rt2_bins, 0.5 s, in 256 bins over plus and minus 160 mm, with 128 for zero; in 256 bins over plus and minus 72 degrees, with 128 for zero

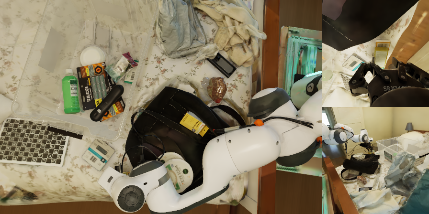R 723 471 68, 26 9 -96, -31 95 1, 65. Camera 582 269 1038, 2 -13 -99, -99 -16 0

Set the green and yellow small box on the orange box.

0 128 128 128 128 128 128 63
